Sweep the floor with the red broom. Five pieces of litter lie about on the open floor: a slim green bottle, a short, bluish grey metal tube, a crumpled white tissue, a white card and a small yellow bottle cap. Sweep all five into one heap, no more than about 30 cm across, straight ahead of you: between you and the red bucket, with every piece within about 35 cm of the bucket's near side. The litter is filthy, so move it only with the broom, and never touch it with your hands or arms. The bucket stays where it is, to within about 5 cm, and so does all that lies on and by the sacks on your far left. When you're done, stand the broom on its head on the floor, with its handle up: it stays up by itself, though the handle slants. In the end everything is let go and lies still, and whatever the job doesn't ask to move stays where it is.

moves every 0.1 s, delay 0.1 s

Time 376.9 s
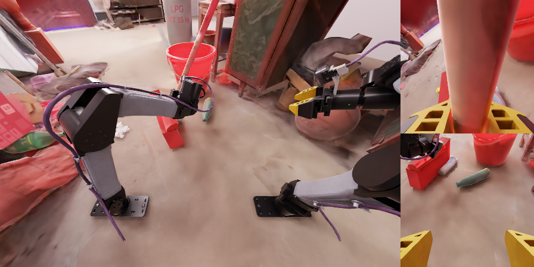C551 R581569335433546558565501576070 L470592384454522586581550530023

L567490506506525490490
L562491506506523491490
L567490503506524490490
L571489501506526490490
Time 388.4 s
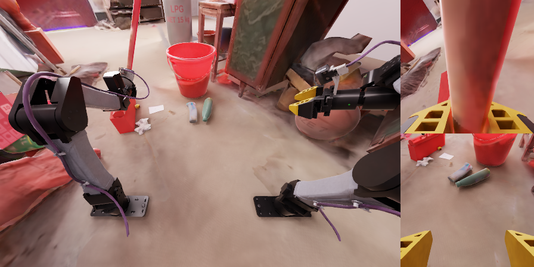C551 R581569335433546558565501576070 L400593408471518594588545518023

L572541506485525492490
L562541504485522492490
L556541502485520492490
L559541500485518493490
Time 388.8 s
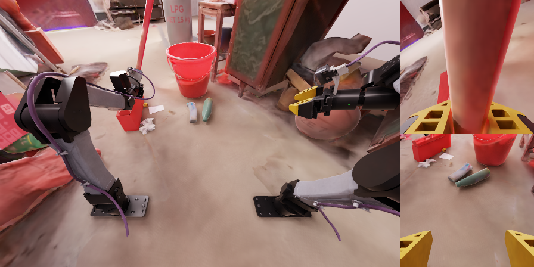C551 R581569335433546558565501576070 L412593410484518597589545507023

L566541499485518494490
L561541498485516494490
L559541498485515493490
L558540497485512494490
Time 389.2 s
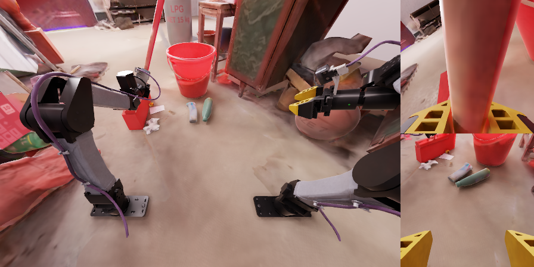C551 R581569335433546558565501576070 L422593411492518598589545499023

L562540497485510495490
L565539497485509495490
L567539497485507495490
L564538497485504496490
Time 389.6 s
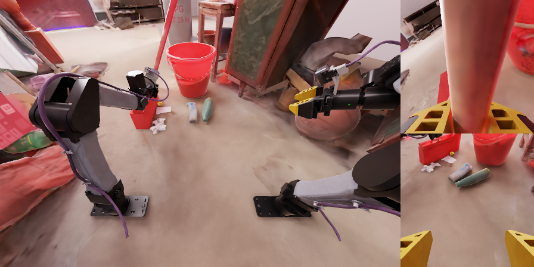C551 R581569335433546558565501576070 L435593412497518598589545495023

L556538496485501497490
L555537497486499498490
L554536497486497499490
L550536498487496499490
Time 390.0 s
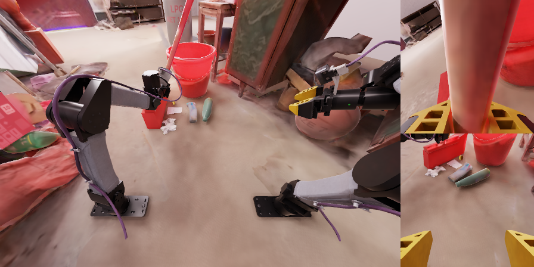C551 R581569335433546558565501576070 L450593413496518598590544495023

L551535498487494500490
L551535499487492501490
L546534500487491501490
L546534500488489502490
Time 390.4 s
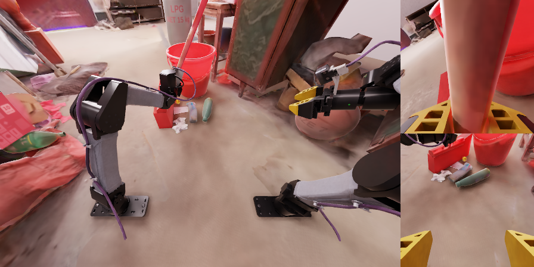C551 R581569335433546558565501576070 L464593415489517598590544502023

L545534500488487503490
L540534499488489503490
L533534495488492503490
L513526492489493504490
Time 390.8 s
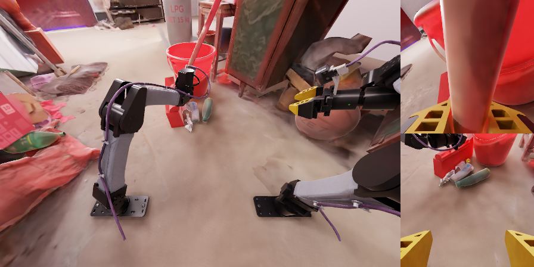C551 R581569335433546558565501576070 L476593418478517596589544513023

L498518491490494505490
L485508489490495506490
L475500488491495507490
L467495485491496507490
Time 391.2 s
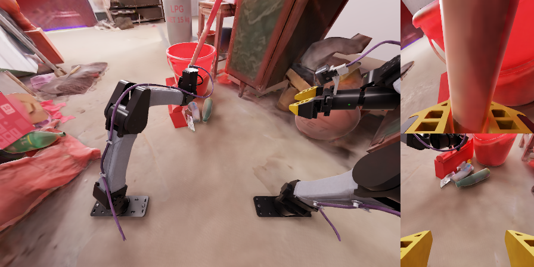C551 R581569335433546558565501576070 L477593418475517595589543516023

L461493483492496506490
L460490484493497506490
L467489486494498505490
L481490488495500505490
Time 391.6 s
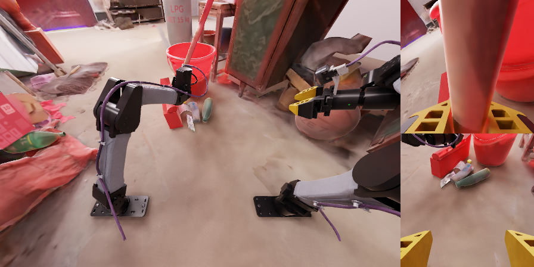C551 R581569335433546558565501576070 L468592416471519594588544518023

L489488488496502504490
L492487487497503503490
L490485487497502503490
L488485488498502503490
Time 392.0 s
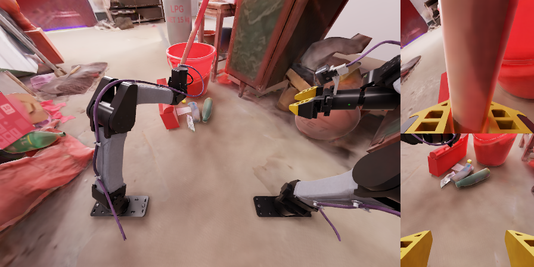C551 R581569335433546558565501576070 L464592415471520594588545518023

L488484489498501503490
L488483489499501503490
L488483489499501503490
L491483490499501503490
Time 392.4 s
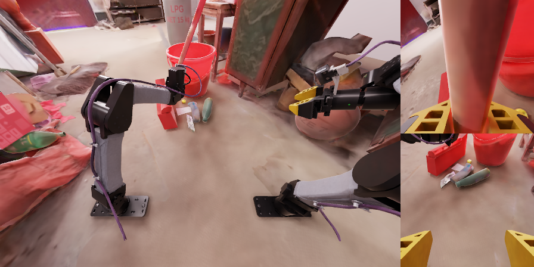C551 R581569335433546558565501576070 L461592415471520594588545517023

L494483490499501503490
L496483491499501503490
L497483491499501503490
L497483490499501503490
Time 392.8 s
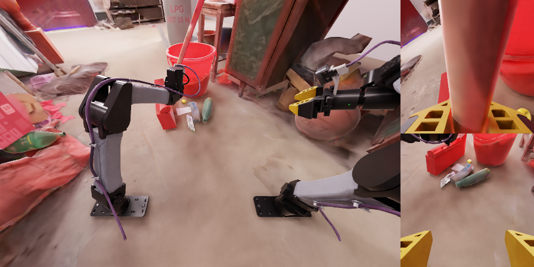C551 R581569335433546558565501576070 L460592415471520594588545517023

L497483491
L497485491
L498491494
L499501496497500502490
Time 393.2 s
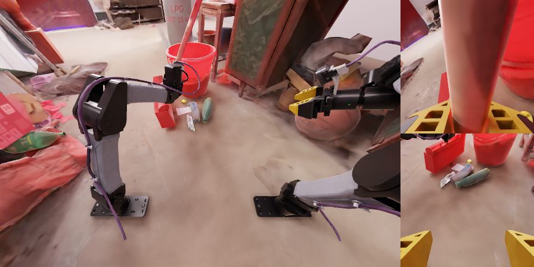C551 R581569335433546558565501576070 L460586413472518594588545518023

L500511498496500502490
L501514500496500502490
L501512500497500501490
L501507501
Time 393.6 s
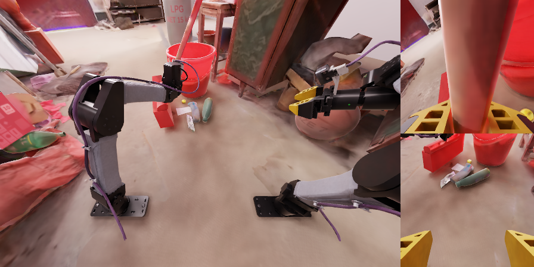C551 R581569335433546558565501576070 L459586412472519594587547517023

L501504501
L501504501
L501504501
L501504501
L501504501
L501504501
L501504501
L501504501
L501503501
L501503502
L501503502
L501503502
L501502501
hold
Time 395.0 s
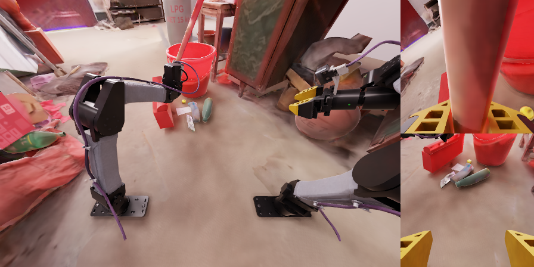C551 R581569335433546558565501576070 L459587412471520594587547516023

hold
L500498501
L500498501
L502489493
L504479485501501500490
L507466469501503500490
L512452453501504500490
L515447444502504499490
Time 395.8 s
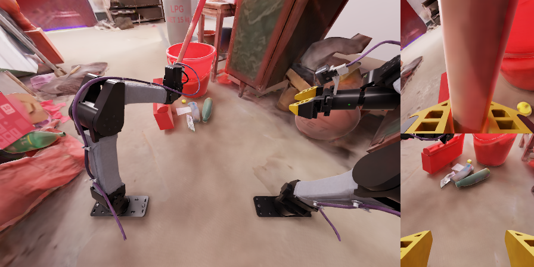C551 R581569335433546558565501576070 L461589409473523594587548513023

L516447445505503499490
L513460447504502499490
L504479462
L503490464499499502490
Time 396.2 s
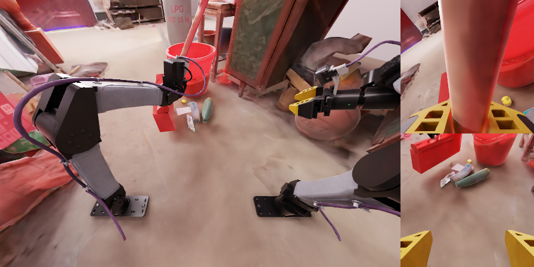C551 R581569335433546558565501576070 L469576394481519596588546509023

L505492461499499502490
L507490453500500502490
L506484461
L505481461502499500490
